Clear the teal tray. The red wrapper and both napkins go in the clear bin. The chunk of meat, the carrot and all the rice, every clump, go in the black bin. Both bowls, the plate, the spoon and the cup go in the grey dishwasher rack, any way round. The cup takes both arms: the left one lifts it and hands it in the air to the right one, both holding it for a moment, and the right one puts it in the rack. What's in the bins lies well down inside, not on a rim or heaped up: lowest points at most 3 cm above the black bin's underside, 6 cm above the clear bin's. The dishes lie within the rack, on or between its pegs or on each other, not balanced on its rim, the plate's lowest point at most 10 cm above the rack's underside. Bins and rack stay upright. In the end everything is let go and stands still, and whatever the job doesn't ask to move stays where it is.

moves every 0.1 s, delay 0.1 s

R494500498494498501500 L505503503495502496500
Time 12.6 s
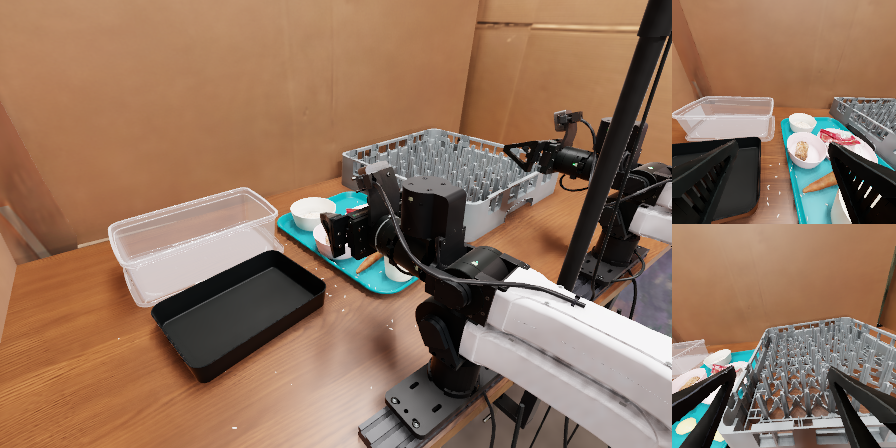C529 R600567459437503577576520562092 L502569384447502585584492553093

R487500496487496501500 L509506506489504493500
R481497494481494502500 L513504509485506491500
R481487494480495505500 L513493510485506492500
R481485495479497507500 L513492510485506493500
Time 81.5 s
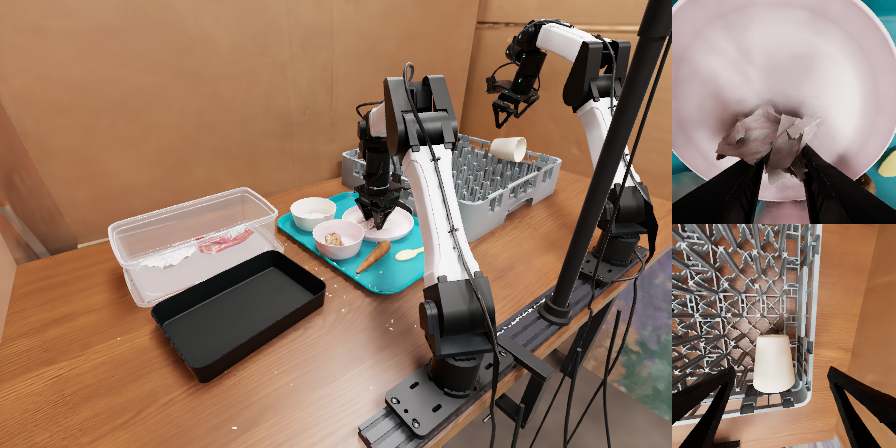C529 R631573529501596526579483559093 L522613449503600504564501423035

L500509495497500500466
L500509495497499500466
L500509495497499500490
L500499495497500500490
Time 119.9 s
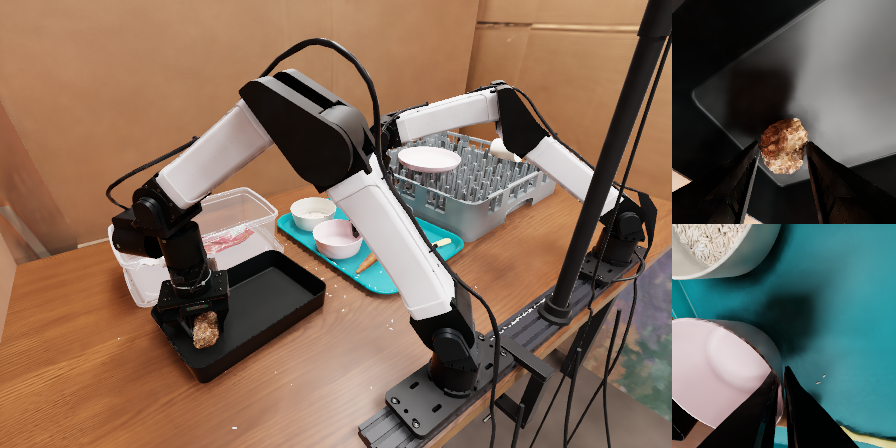C529 R510616432484599497588516546003 L442614360500600503595499530049

R500489501 L498484500
R499479501 L499471500
R496464502501500504497 L496453501
R492452503502500507497 L488437503502500505500
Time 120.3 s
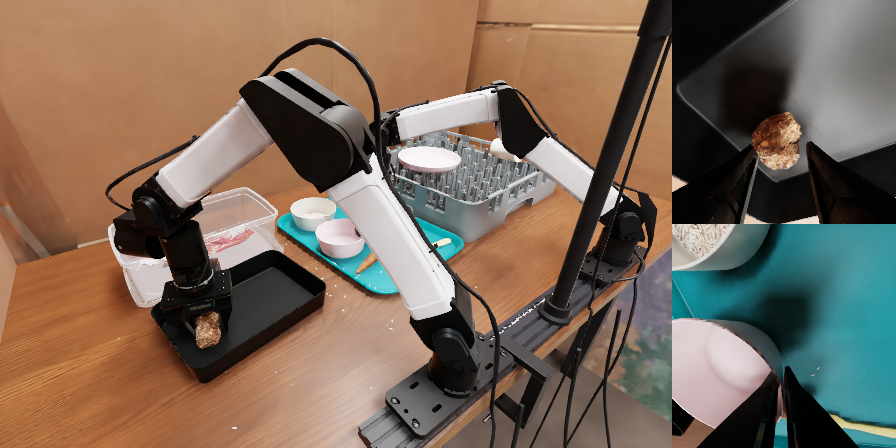C529 R512615432487599496588513545004 L444612359505600501595495530049

R493449502502500507497 L485437504502500507500
R491446503503500509497 L487446504502500507500
R491458503503500508497 L491466503502500505500
R493468503502500507497 L493480502502500504500
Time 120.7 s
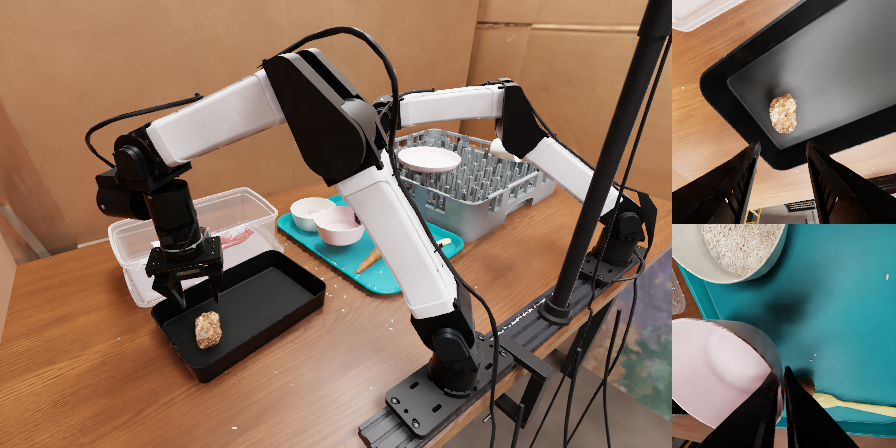C529 R511606432486599496588514545004 L442596360502600502596497529049

R494473502502500506497 L495486502501500503500
R495477502502500506497 L496487501501500503500
R494477502502500506497 L495487502501500503500
R495478502502500506497 L495487502501500503500
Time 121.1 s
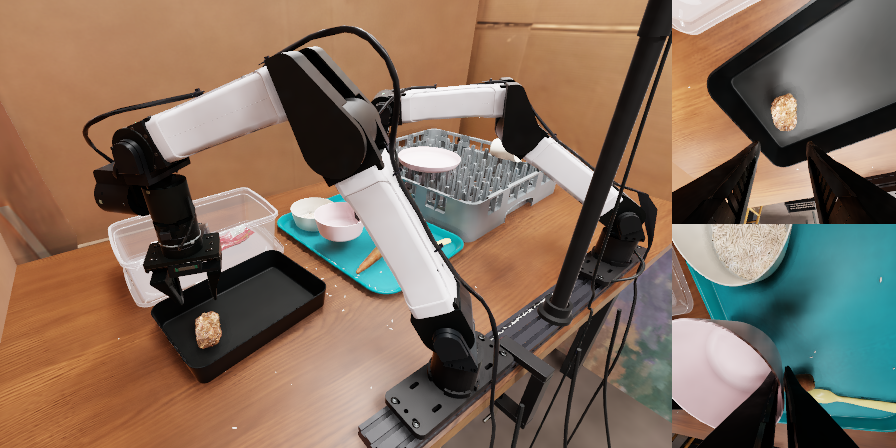C529 R511604432485599497588515545004 L442595360502600502596497529049

R495478502502500506497 L496488502501500503500
R495479502502500505497 L498492501
R497483501501500504497 L499495500
R498491501
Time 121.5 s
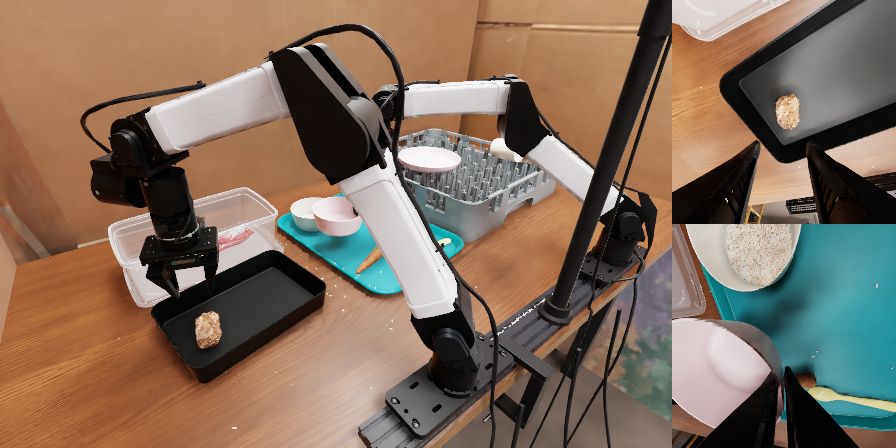C529 R510600432481598498587518546004 L441592360500600502596500529049

R501498500
hold
R501502500
R501502500
R501502500
R501502500
R501503500
R501502500
R501502500
R501502500
R512495506500502499497 L512501509500504500500
R524488512500504498497 L524502518500508500500
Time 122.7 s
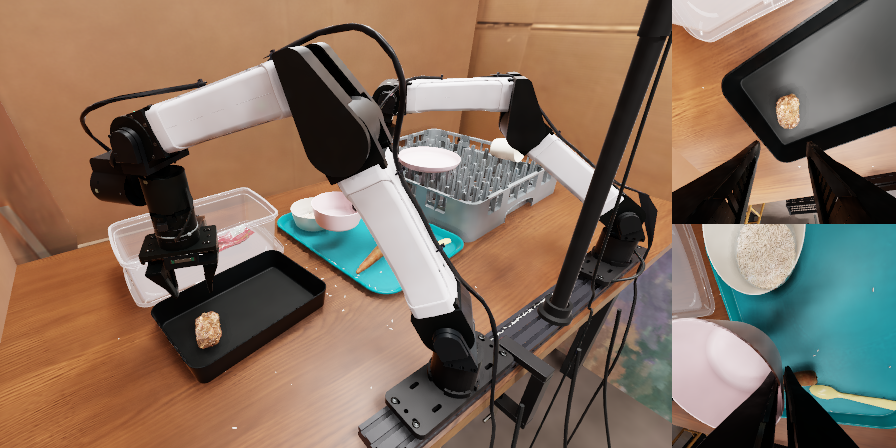C529 R510599432480598498587518546004 L441592360499600503596500529049

R526483514500505499497 L531503519500509499500
R527476520501506501497 L535506525500511499500
R530477524501507501497 L537509525500512498500
R534479525500508499497 L541511527499513497500
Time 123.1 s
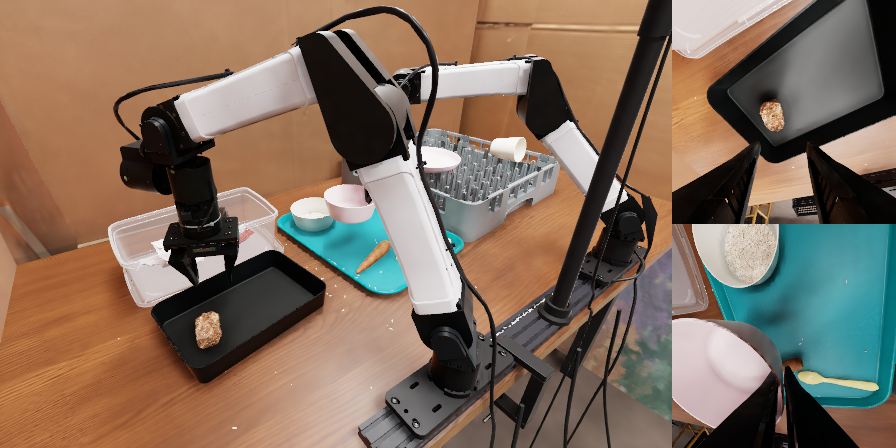C529 R518593434482598498588517543004 L449590366498600503598501522049

R524487519500506499497 L530510520499510498500
R526489518500506499497 L530510520499510498500
R532491518499507498497 L533510521499511498500
R537487522499508498497 L540510525499513498500
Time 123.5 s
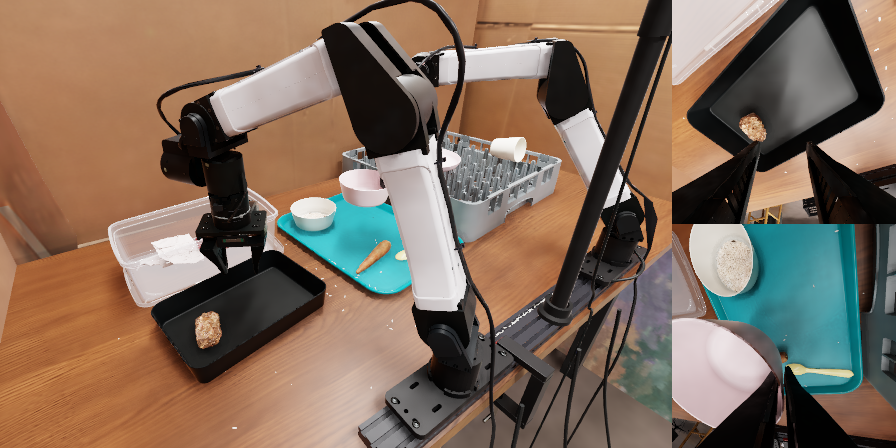C529 R527587439482598500591517538004 L458591373499600503599500510049

R526488519500507499497 L531509518499510499500
R527490518500506499497 L530509517499509499500
R533496517499507497497 L534511519499510498500
R540496521498508497497 L540511523498513498500
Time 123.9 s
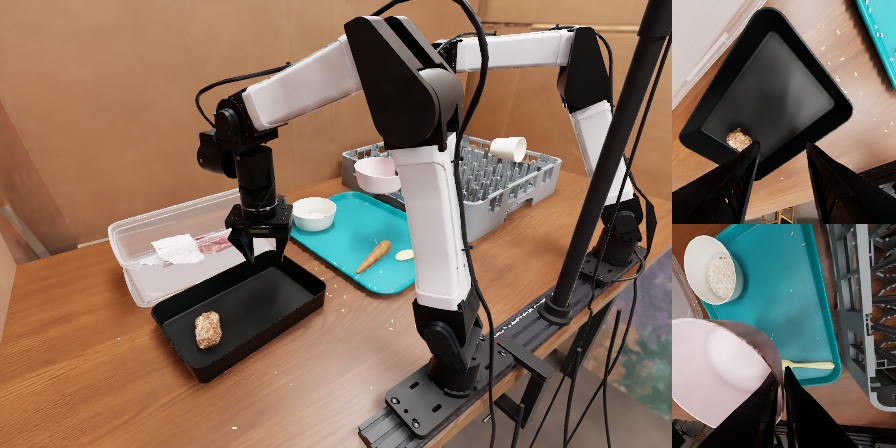C529 R536582444482598502593517532004 L468591380499600504600501498049

R530496519499506498497 L531510517498509498500
R530498517499506498497 L530510516499508499500
R534502516498506497497 L533511518499509499500
R540503520498507497497 L541511522498511498500
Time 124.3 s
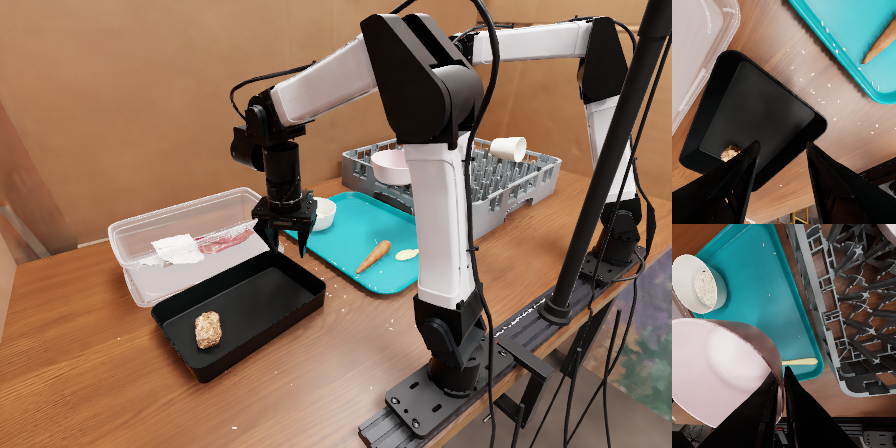C529 R546580449483599503596516524004 L477591387500600504599501485049

R529501517499505498497 L531510515498508498500
R529501516499504499497 L530511514498507499500
R532504516499505499497 L533511516498508499500
R539505521498506498497 L540511521498511499500
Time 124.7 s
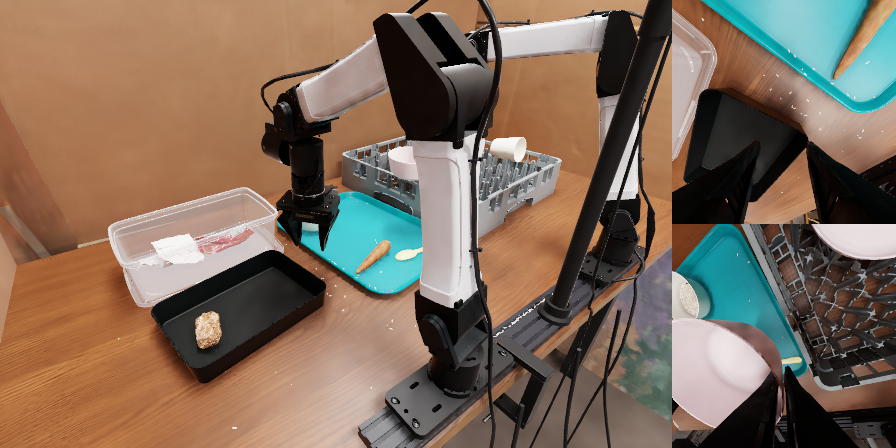C529 R557579454485599503598514517004 L486592395501600504596501473049

R528503516498504499497 L530511514498508499500
R527503515498504499497 L529511513498507499500
R531505514497504499497 L533511515497508499500
R538504518497506499497 L540511520497510499500
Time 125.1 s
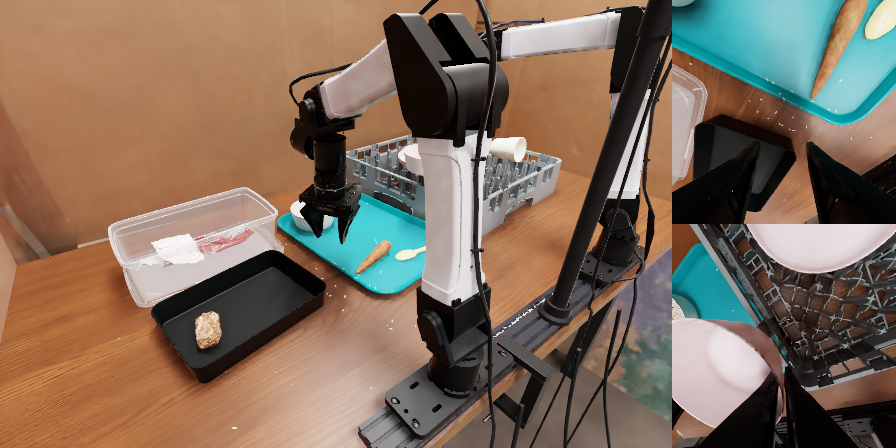C529 R567579460486599505599513509004 L496592402501600505592501462049

R528503513498504500497 L529511514497506499500
R527503512498503500497 L527512514497506500500
R530505514497503499497 L529513518497507500500
R537505519497505499497 L536513524497509500500
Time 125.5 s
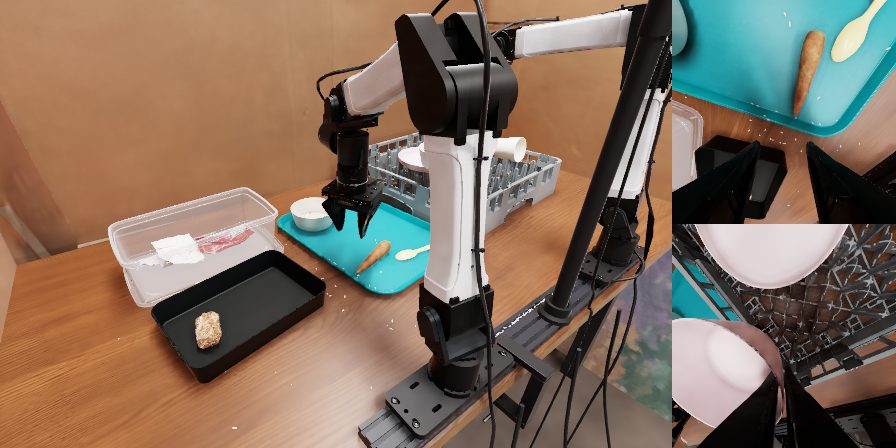C529 R578579465487599506599513501004 L506592407502600505588501452049

R527505512497503500497 L525513519497506500500
R528505510496503500497 L520513515497504500500
R532505512496503500497 L519513514497504500500
R539505516496505499497 L524513517497505500500
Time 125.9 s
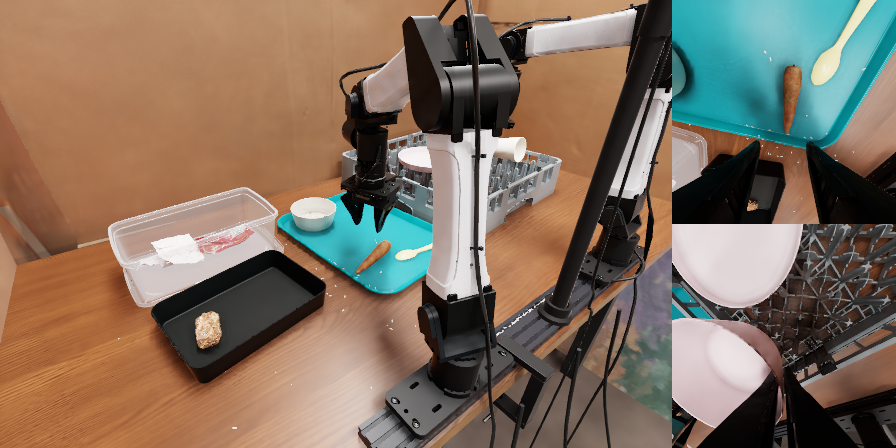C529 R588579471488599506599513494004 L515592413502600505583501444049

R528505510496502499497 L518514512497504500500
R527505509496502500497 L510514506496501500500
R531505511496503500497 L504513502496499500500
R539505515496505500497 L503513501496499500500
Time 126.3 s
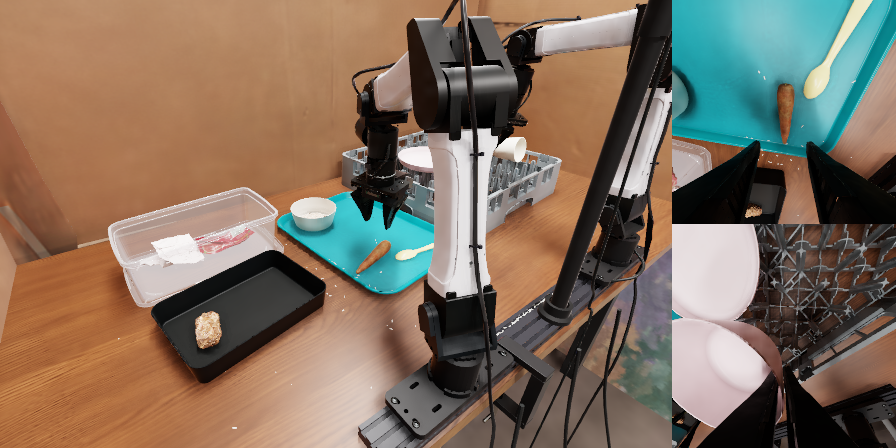C529 R598579476489599506599511487004 L519592417502600505581501441049

R527505509496502501497 L504513500496499500500
R526505509496501501497 L504513500496500500500
R526505509496501502497 L503510500
R529505512496502502497 L501506500
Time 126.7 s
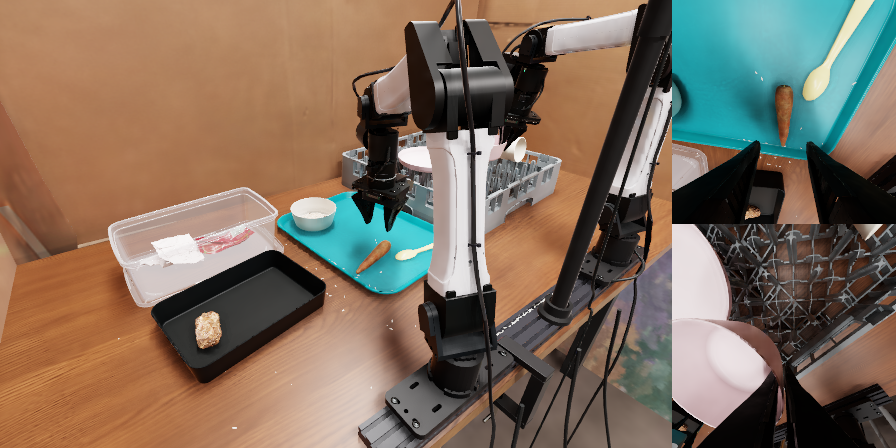C529 R609579481490599507598511481004 L520595417503600503581499441049

R524505511496502502497 L500502501
R514505508496500502497 L499501501
R510505509497499502497
R509505510497500502497
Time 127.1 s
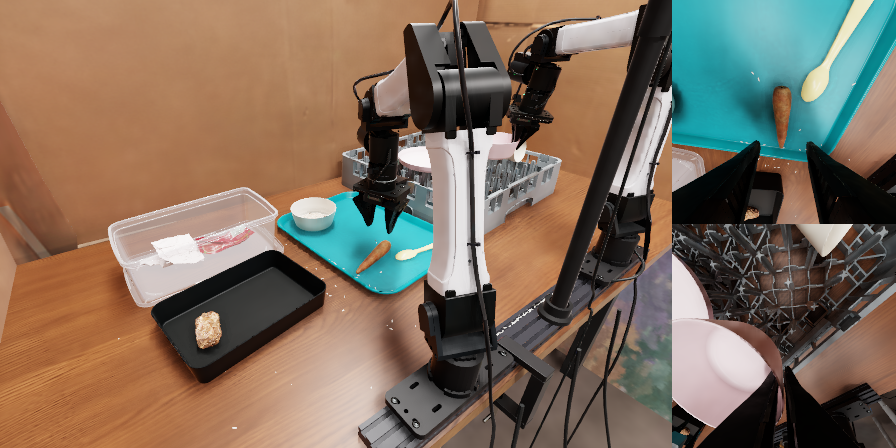C529 R617579483491599506597511477004 L520596417503600501581498441049

R510506510496500502497
R509506510496500502497
R508507509496500502497
R507506509496500502497
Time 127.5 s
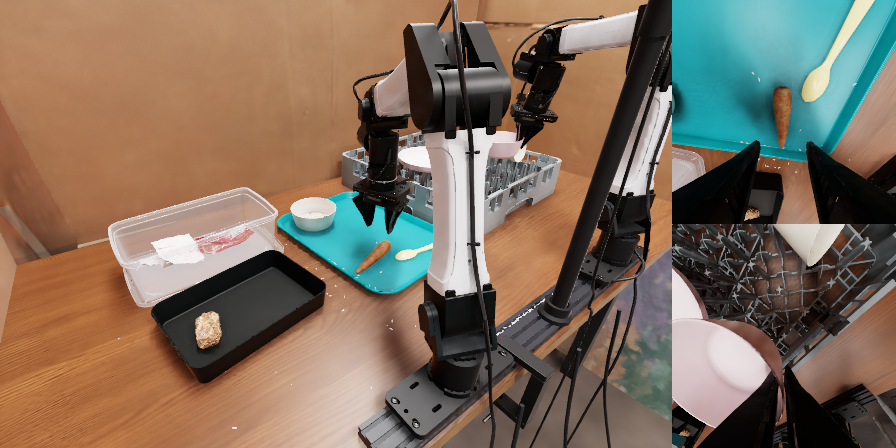C529 R620579484491599507596510475004 L520596417503600501581498441049

R507506509496500502497
R506507509497500502497
R504507508497500502497
R501507506496500502497
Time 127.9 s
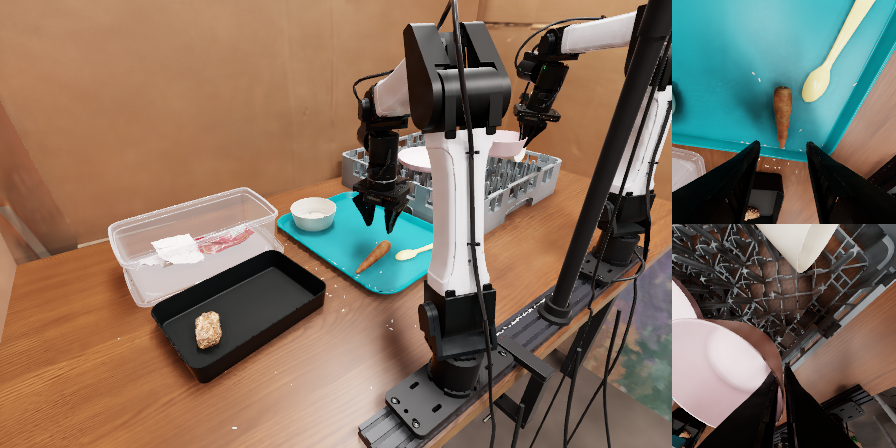C529 R623579486491599506596510474004 L520596417503600502581499441049

R500507505496499502497
R500507505496499502497
R500506505496499502497
R500506506497500502497
R500506504497500502497
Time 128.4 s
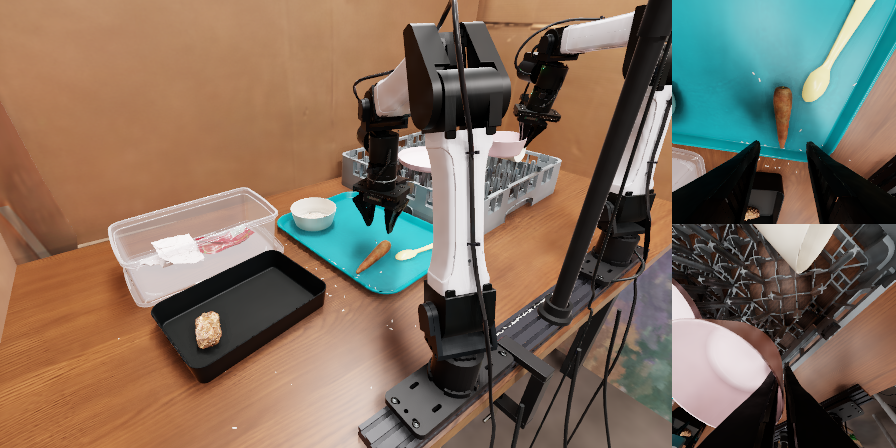C529 R623579486491599505596510474004 L520596417503600502581499441049

R499503502
hold
hold
hold
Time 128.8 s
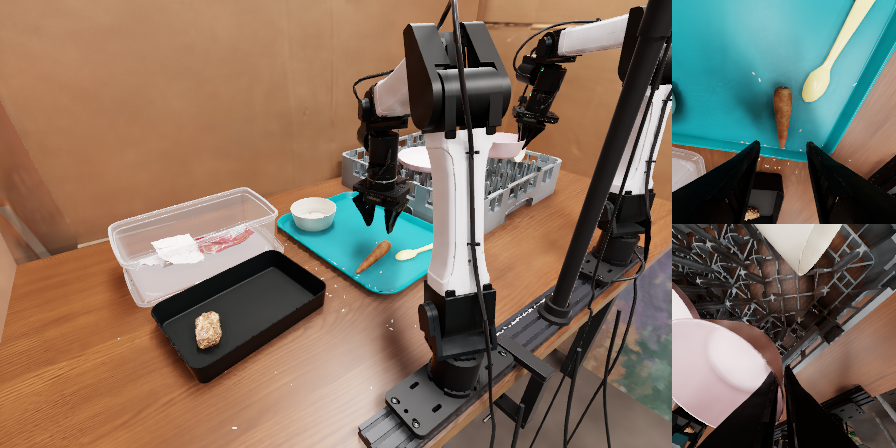C529 R623580487489599503596511474004 L520596417503600502581499441049

hold
hold
R499515499500499500497 L500513501
R497527497 L500524501
R498529493 L502525496
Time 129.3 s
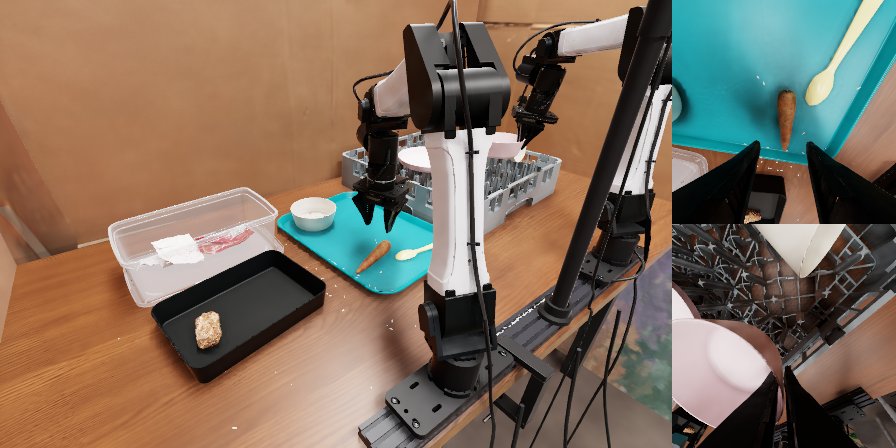C529 R622582488489599505596512475004 L520597420502600505581501441049

R499526490497499499497 L503529487495500499500
R498521493 L503528489496500499500
R498521493 L503528488496500499500
R498516492 L503526487495500499500
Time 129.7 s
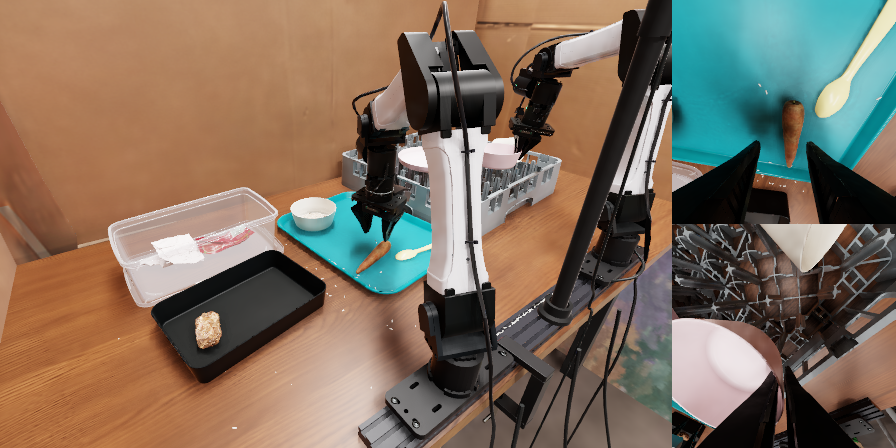C529 R623589488489599504596512475004 L520604421502600506581502441049

R499510493 L503522487495501499500
R499507494 L503519487495501499500
R499507494 L503518487496500500500
R498507494 L503515487496500500500
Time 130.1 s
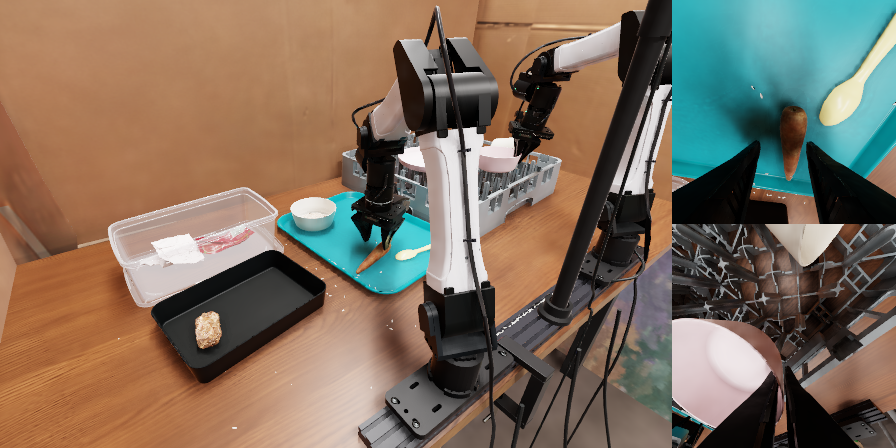C529 R623591487489599504596512475004 L520609421502600506581501441049

R498507494 L503515487496501499500
R499504495 L503515488496501499500
R498501497 L504516487496501499500
R498500499 L504514486495500499500
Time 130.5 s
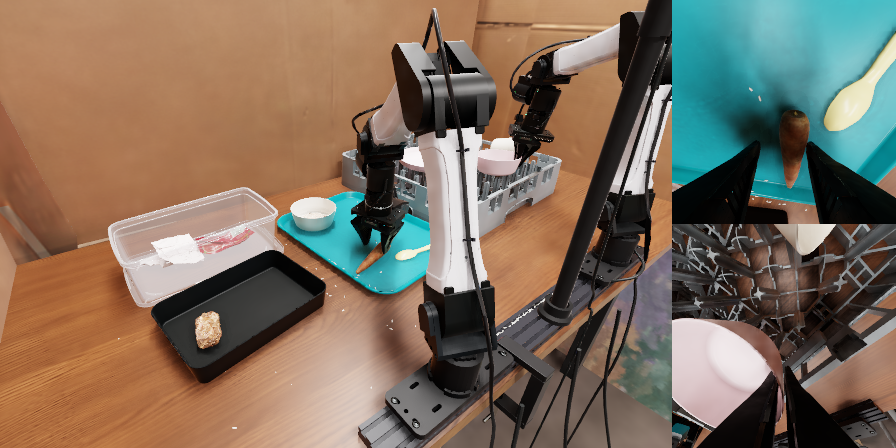C529 R623592486489599502596511474004 L520611421502600506581502441049

L503510487495500499500
L503508488496501499500
L503507488497501499500
L503506488497500499500
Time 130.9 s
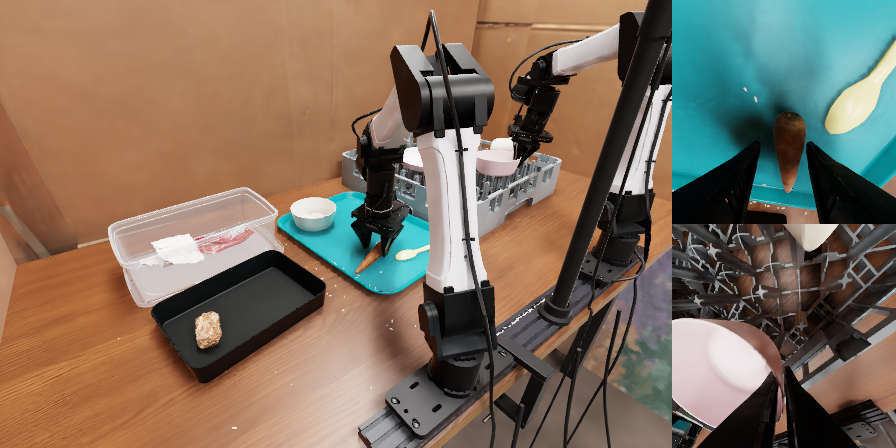C529 R622593486489599502596511475004 L520613421502600505581501441049

L503506488496500499500
L502504491
L502502494
L501502496
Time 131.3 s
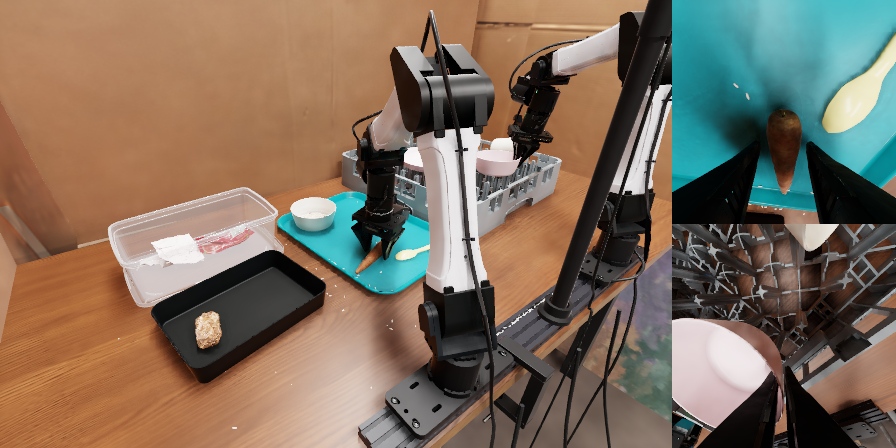C529 R622593486489599502596511475004 L520614419502600503581500441049

L501501498
hold
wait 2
R500499500501500501525 L500500499500500500460
R500499500501500501525 L500500499500500500460
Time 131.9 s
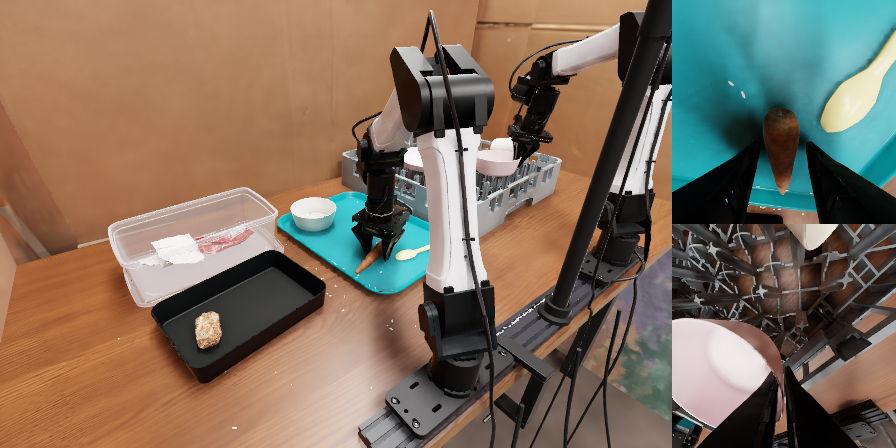C529 R622593486489599502596511475007 L520614418502600503581500441038

R501499500500500500517 L501500500500500500472
L500499500500500500474
L500499500500500500474
L500499500500500500474
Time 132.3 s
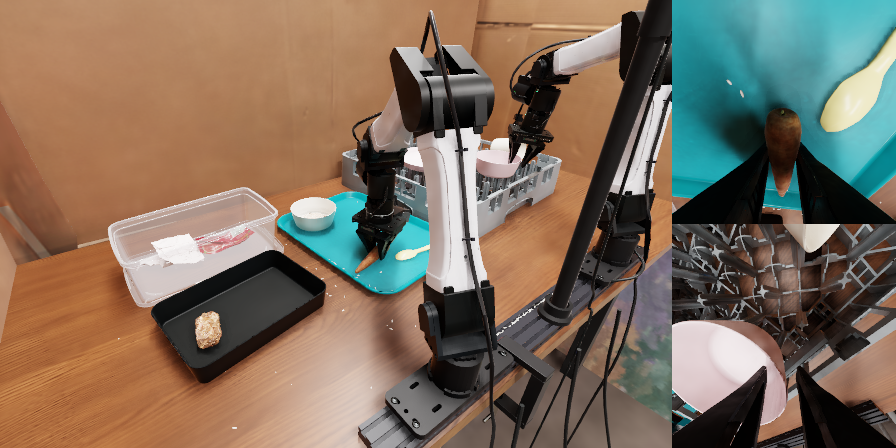C529 R622592486489599503596511475028 L520614418502600502581500441027

R501488500 L500490500
R502475500 L500480500
R501456504 L500465503
R501445508504500501500 L497450513506500501490
R501445509505500501500 L496445520510500502490
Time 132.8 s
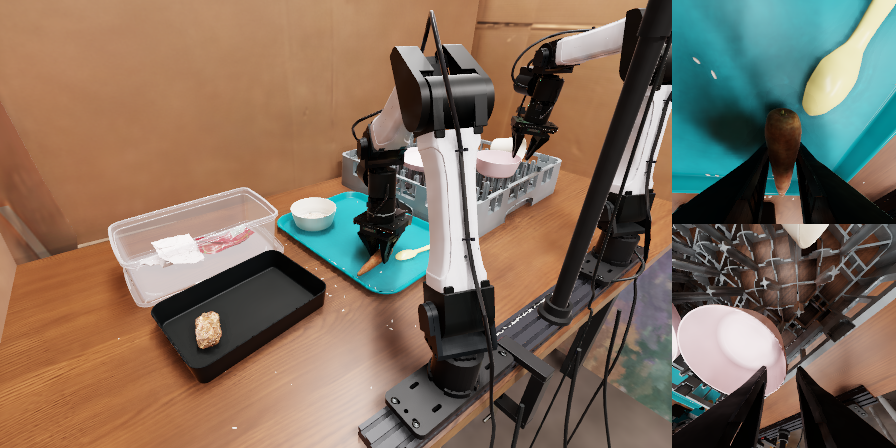C529 R622584484490599499596510475028 L521612413504600493581493441027

R501449508504500501500 L496448521511500503490
R502468507503500500500 L497463517509500502490
R502487509 L498476514508500502490
R502501506 L498483512507500501490
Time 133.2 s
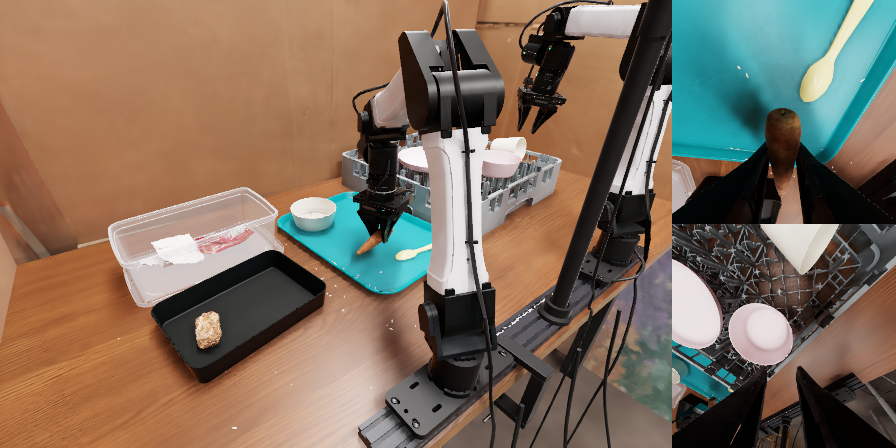C529 R622568485489599504596512475028 L521601415503600497581495441027

R502503505 L498483512507500501490
R502503505 L498483512507500501490
R502503505 L498483512507500502490
R502502504 L498485510506500501490
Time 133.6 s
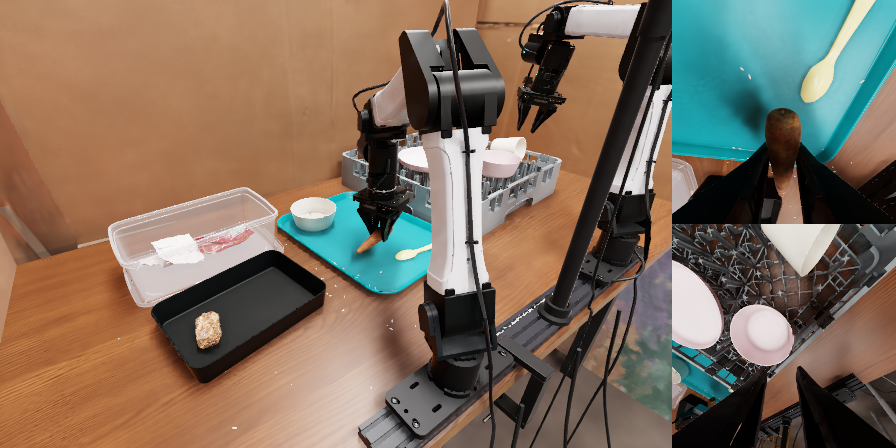C529 R622568485489599504596512475028 L520600416503600498581497441027

R502501503 L499490507504500501490
R502500502 L500496503
hold
hold
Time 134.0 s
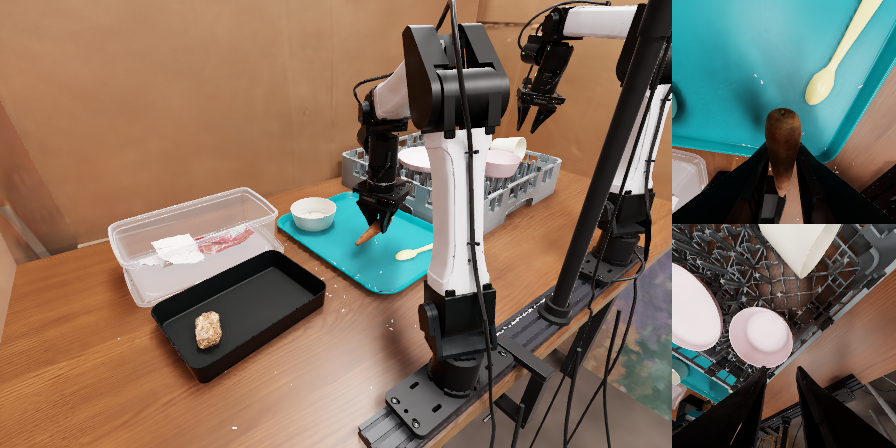C529 R622568486489599503596511475028 L520597418502600503581500441027

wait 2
R492503493500493500500 L490499494500493500490
R484507487500487499500 L481499489500487500490
R477511478500480499500 L473498483500480500490
R471513473501475498500 L466500477499475499490
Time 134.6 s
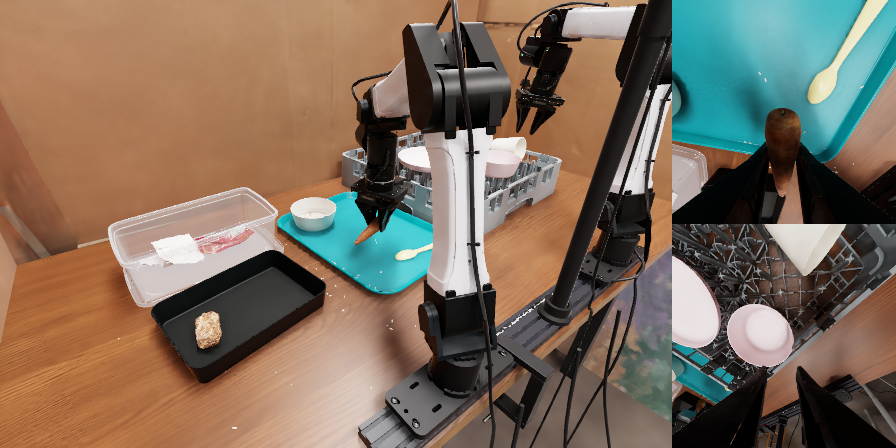C529 R621570485489599501598511481028 L518595418501600504584501445027

R470509470503473498500 L466504473497473499490
R470507471504473499500 L468507471496473498490
R472508471503473498500 L470508471496473498490
R473509472503474498500 L470507471497472498490
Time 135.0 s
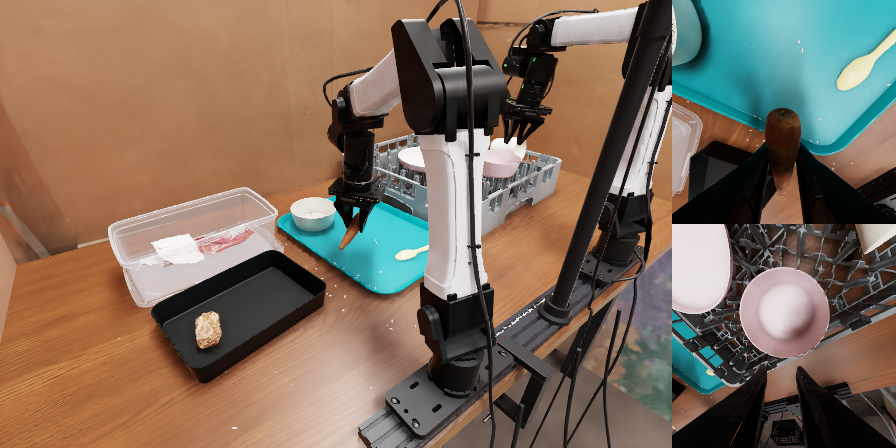C529 R611575477490600498599510508028 L506594412500600506595502468027

R474510472503473497500 L472507472497472498490
R475510472503473498500 L473507472497472498490
R476509473503473498500 L474508473497473498490
R477509473503474498500 L474508473497473498490
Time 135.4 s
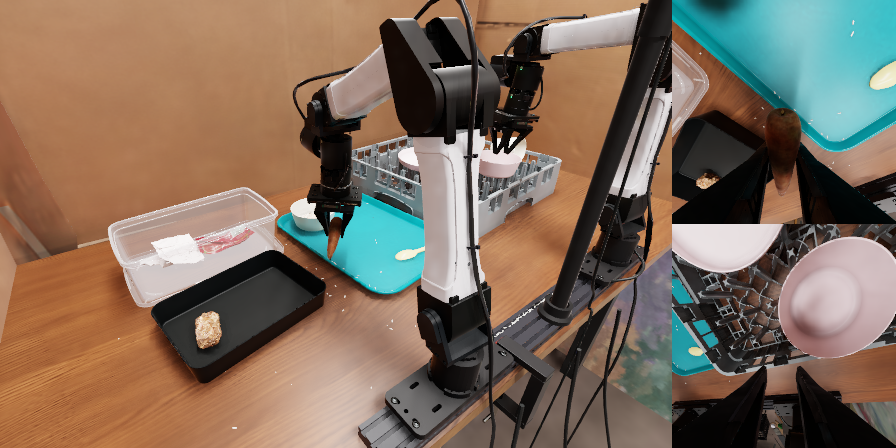C529 R603579469493600497593508535028 L495594406498600506600502495027

R477509474504474498500 L474509473497472497490
R478509474504474498500 L473509473497472497490
R478508473503473498500 L472511473498472497490
R477508473503473498500 L471513475498472497490
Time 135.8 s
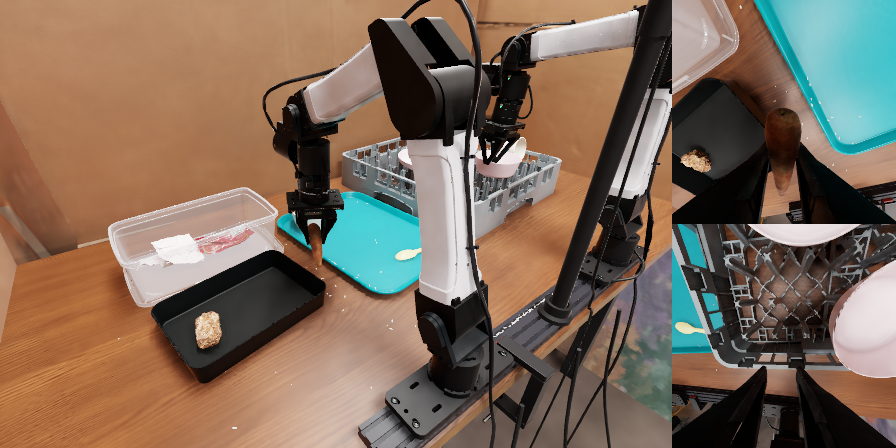C529 R594582462495600496581506559028 L486594399497600505597502522027

R476508473503473499500 L470517475498472497490
R476509473503474498500 L469520476498472497490
R476509472502474498505 L470522480498475497490
R476510472502474497505 L471521482498477497490
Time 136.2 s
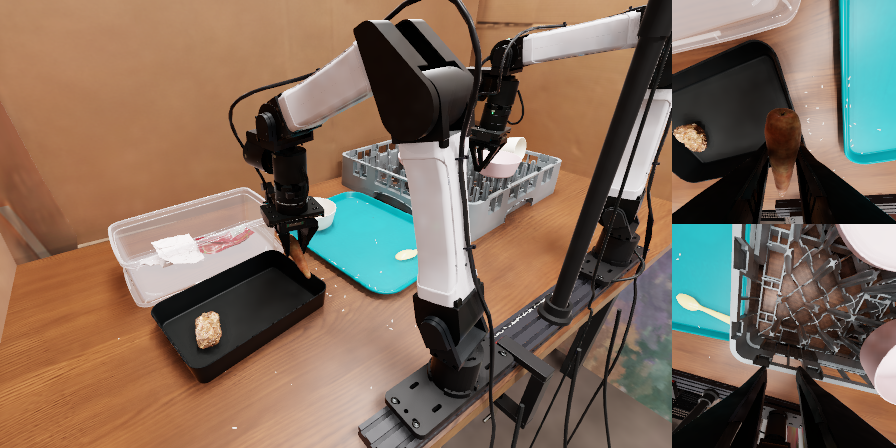C529 R586583455496600498561504579029 L477595391496600504588501548027

R475511472501474497500 L480517489499484497490
R473510473501473497500 L489514494499490498490
R471508474502473498500 L495512498499495498490
R469504475503473499500 L496511498499496498490
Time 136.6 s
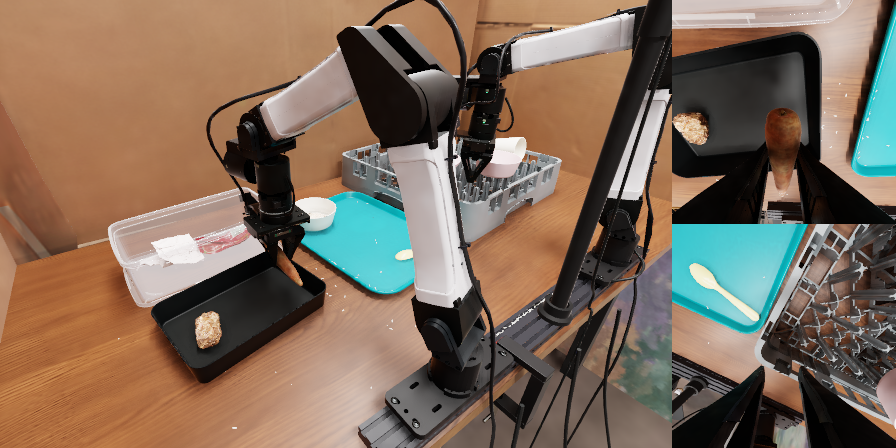C529 R578586446500600497537503593032 L472597388497600503580501559027

R469504476503474500500 L497511498499497498490
R469505477503474500500 L497511498499497498490
R471509477503474499500 L497510498499498498490
R471511477503473499500 L498506498
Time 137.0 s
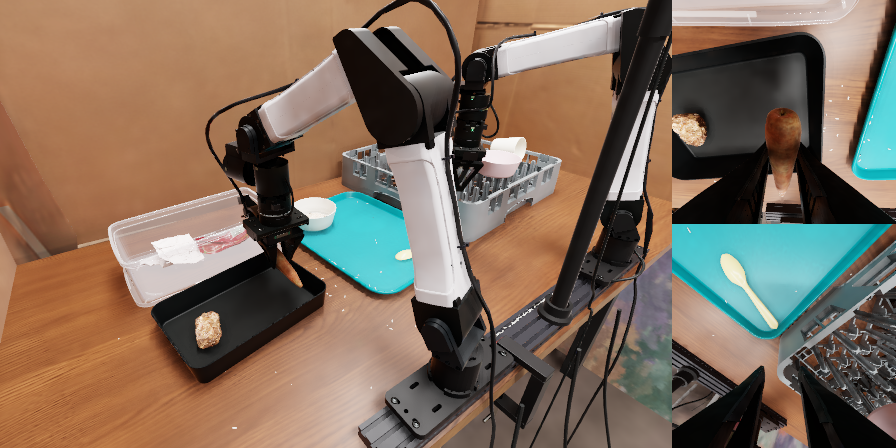C529 R568588439502600498511502599032 L471599388497600502579501561027

R473515478503473500500 L499503499
R475516479502473500500
R484511485502481500500
R485511487502483500500
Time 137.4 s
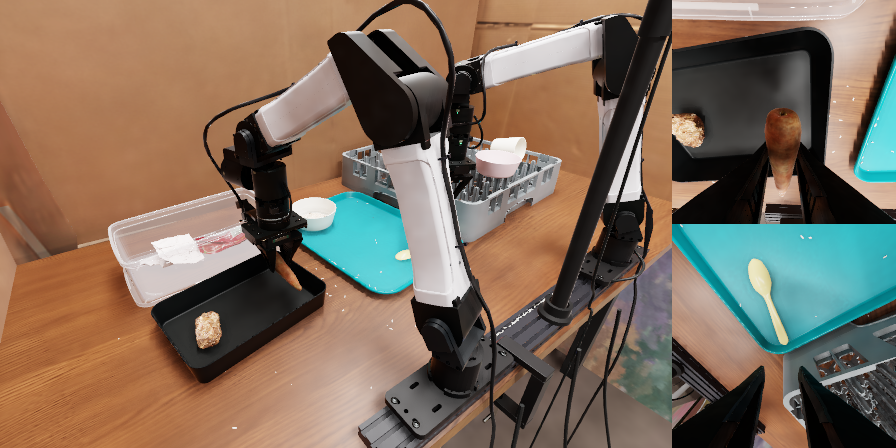C529 R561593433503600500485501599032 L471600387498600502579501562027

R486512489502484500500
R486514488502484500500
R489512489501486500500
R491509490501488500500
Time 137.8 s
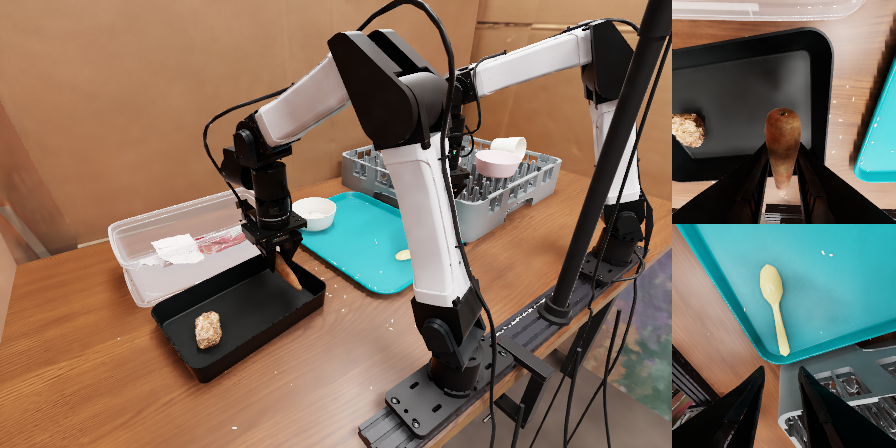C529 R557597431503600501471500596032 L471600387498600502579501562027

R492508491501490500500
R492508491501490500500
R492508492502491501500
R492508492502491501500
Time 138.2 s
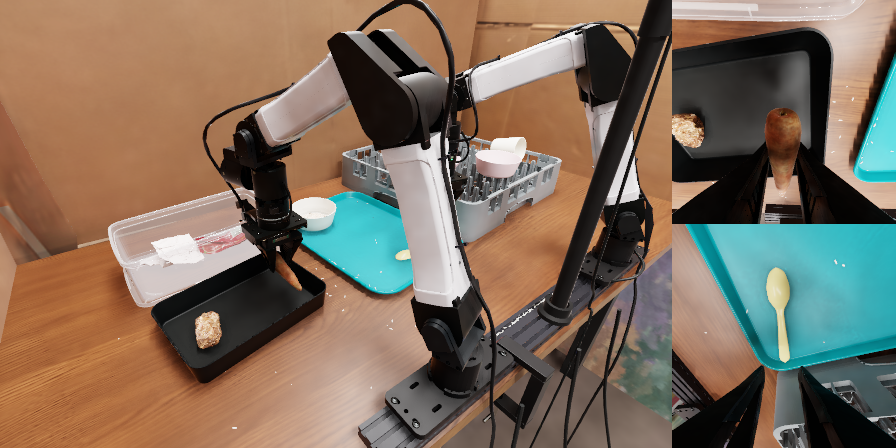C529 R555599429504600501462500593032 L471600387498600502579500562027

R493509492501492500500
R496508492501493499500
R497506494501495500500
R497502494501497501500
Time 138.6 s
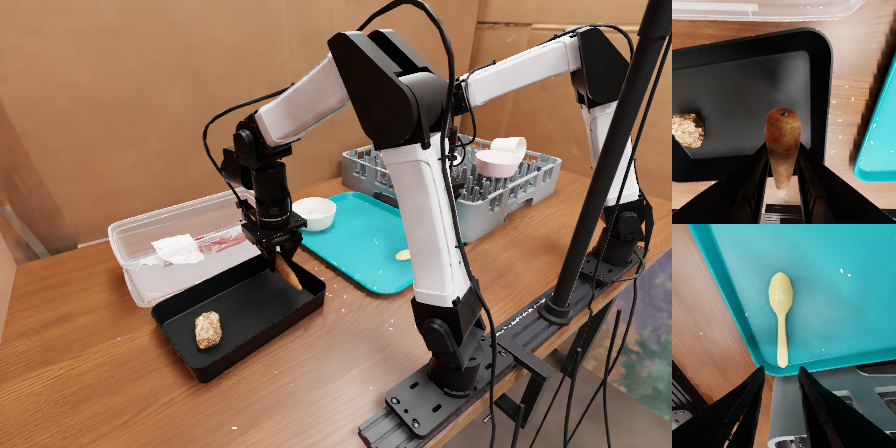C529 R554601429504600502457500590032 L471600387498600502579500562027

R498501494
R498501494
R498501494
R499501495
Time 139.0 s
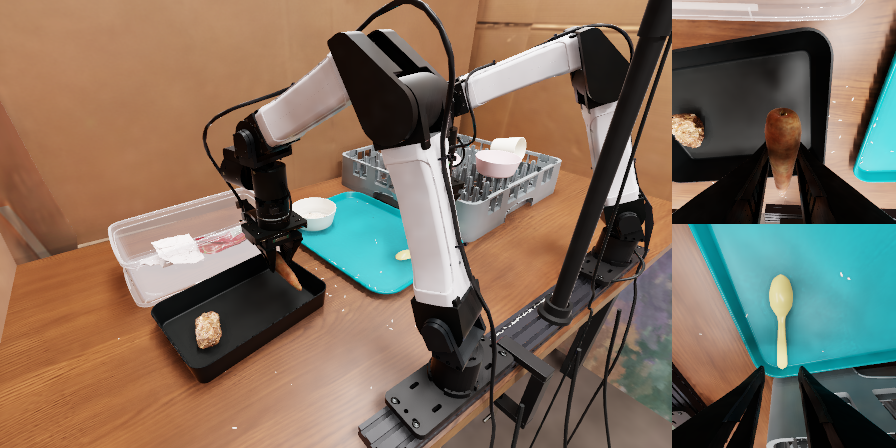C529 R553601428503600502456499590032 L471600387498600502579500562027

R500501498
R501501499
R502501500
R502501499
R502501499
R502501499
R502501499
hold
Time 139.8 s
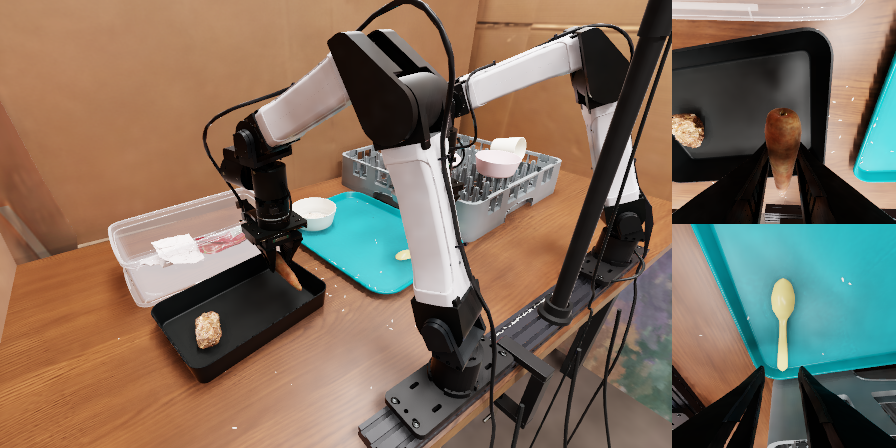C529 R553602427503600503455499589032 L471600387498600502579500562027

hold
hold
hold
R497512500 L500515500
R495524499 L500529500
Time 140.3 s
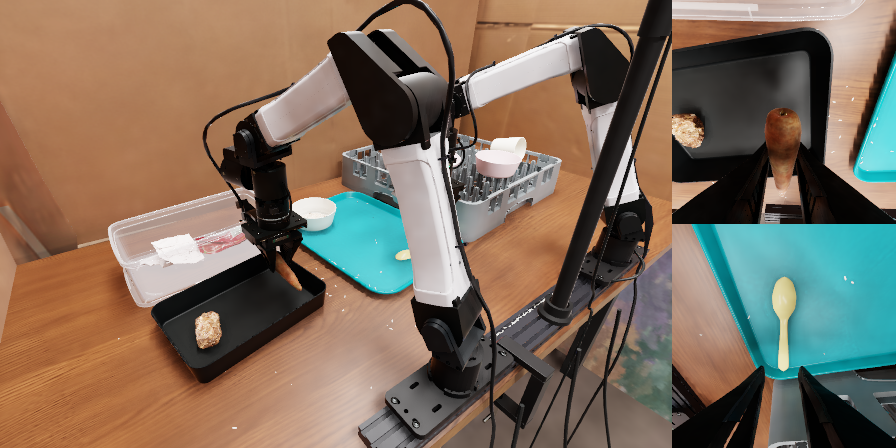C529 R552602427503600503455499589032 L470600388497600503579501562027

R497524498 L506531495498500497490
R500528498499500496500 L511533491496500495490
R500529499499501497500 L508528493497500497490
R500529499 L508526494498500497490
